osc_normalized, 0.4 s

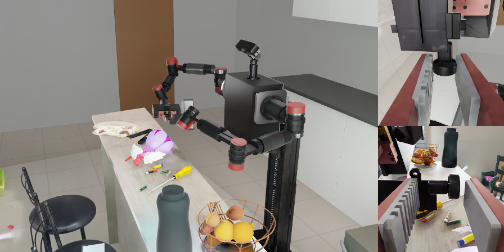R 406 -95 199, 20 98 -5, 98 -20 3, 30. L 337 -60 205, -17 -89 -42, -12 -41 90, 15. Camera 946 1676 837, -32 -88 -34, -94 34 0

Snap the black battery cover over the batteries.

[0.003, 0.003, -0.001, 0.000, 0.000, 0.000, 0.90, 0.000, 0.001, 0.004, 0.003, 0.000, 0.000, 1.00]
